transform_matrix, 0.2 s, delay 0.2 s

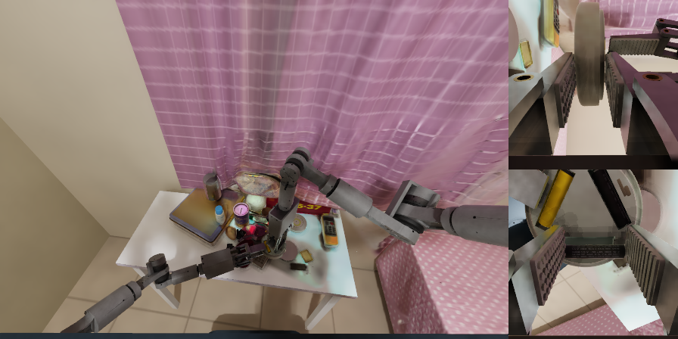R 405 -84 164, 0 0 -100, 77 -64 0, 43. L 393 -22 131, 32 -95 0, 1 0 100, 21. Base. Camera 58 0 825, 73 0 -68, 0 -100 0
right matrix: 0.643 0.766 -0.005 0.405 0.766 -0.643 -0.002 -0.084 -0.005 -0.002 -1.000 0.164; gripper: 0.043
left matrix: 0.946 0.011 0.325 0.393 0.325 0.000 -0.946 -0.022 -0.011 1.000 -0.003 0.131; gripper: 0.021
base: 0.000 0.000 0.000

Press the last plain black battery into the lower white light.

right matrix: 0.644 0.765 -0.011 0.403 0.765 -0.644 -0.009 -0.081 -0.014 -0.003 -1.000 0.158; gripper: 0.037
left matrix: 0.946 0.011 0.324 0.393 0.324 0.001 -0.946 -0.022 -0.010 1.000 -0.002 0.131; gripper: 0.000
base: 0.000 0.000 -0.001
